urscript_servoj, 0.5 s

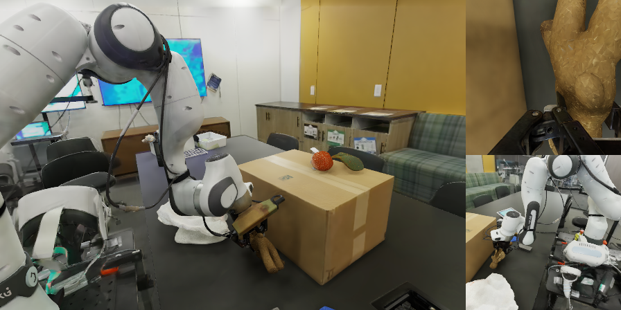R joints 27 47 -14 -125 -17 189 -56, 566 138 86, 31 -3 -95, -95 -5 -31, 37. Camera 279 -438 607, 35 89 -30, 92 -38 -7
servoj([0.4673, 0.8235, -0.2402, -2.1821, -0.3054, 3.3039, -0.9850])
rq_move(144)

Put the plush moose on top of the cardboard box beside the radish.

servoj([0.4757, 0.8023, -0.2467, -2.1811, -0.3058, 3.2965, -0.9751])
rq_move(254)
